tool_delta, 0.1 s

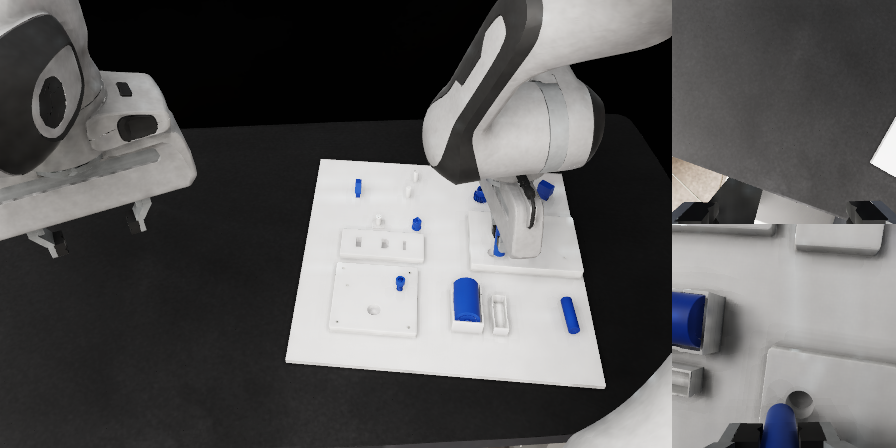R 221 652 620, 5 98 -17, -4 17 98, 15. L -225 454 437, 1 100 0, 91 0 41, 58. Camera 710, 0 71 70, 100 0 0

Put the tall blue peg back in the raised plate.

R503504504500504499485 L500500500500500500499
